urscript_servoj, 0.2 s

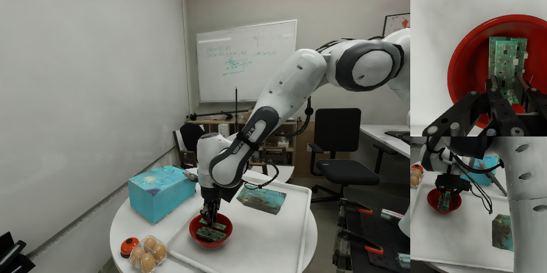R joints 27 47 -11 -99 16 146 6, 627 193 71, 0 2 -100, -4 100 2, 25. Camera 302 740 590, 50 -82 -27, -86 -51 -5
servoj([0.4716, 0.8237, -0.1854, -1.7360, 0.2736, 2.5471, 0.1024])
rq_move(181)

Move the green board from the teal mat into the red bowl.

servoj([0.4833, 0.8599, -0.1994, -1.7082, 0.2669, 2.5489, 0.1299])
rq_move(255)
